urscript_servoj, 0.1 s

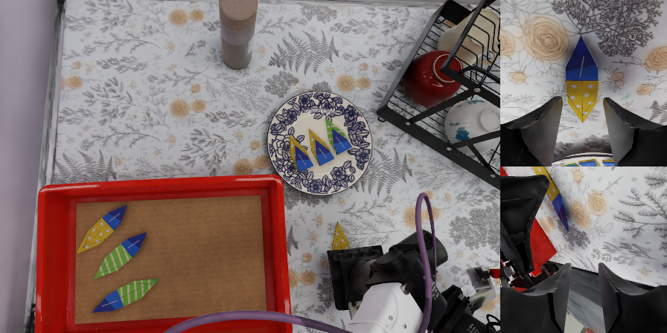R joints 48 40 14 -20 -3 88, 122 -100 59, 43 56 -71, -44 -56 -70, 32. L joints -58 117 85 -61 9 116, 211 -13 25, -15 -3 -99, -13 99 -1, 46. Camera 294 213 723, 13 -5 -99, 2 -100 5
servoj([0.8358, 0.6933, 0.2482, -0.3431, -0.0568, 1.5362]) # right
rq_move(167) # right
servoj([-1.0123, 2.0361, 1.4851, -1.0730, 0.1488, 2.0224]) # left
rq_move(127) # left

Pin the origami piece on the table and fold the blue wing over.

servoj([0.8472, 0.7182, 0.2206, -0.3018, -0.0317, 1.5625]) # right
rq_move(169) # right
servoj([-1.0187, 2.0490, 1.4801, -1.1106, 0.1555, 2.0325]) # left
rq_move(114) # left
